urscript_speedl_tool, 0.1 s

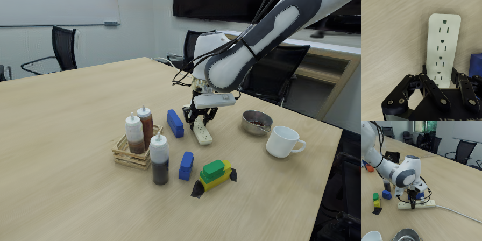R 89 404 538, -1 100 -2, -97 -1 -26, 50. Camera 420, 2 57 82, 100 -4 0

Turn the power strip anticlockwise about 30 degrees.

speedl(in_tool([0.000, 0.000, 0.000, 0.00, 0.00, 0.00]), a=5)
rq_move(226)
